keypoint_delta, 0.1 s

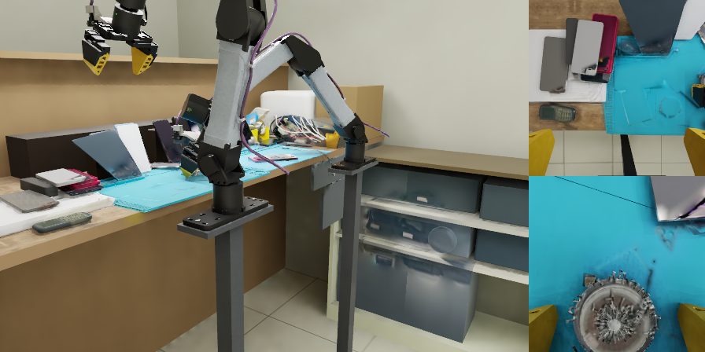R -204 276 1211, -45 88 14, 28 -1 96, 86. L -322 -8 957, -35 90 27, 58 -2 81, 93. Camera 289, 0 24 97, 100 0 0

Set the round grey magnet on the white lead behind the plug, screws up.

R498499499502500503497500495 L500500500
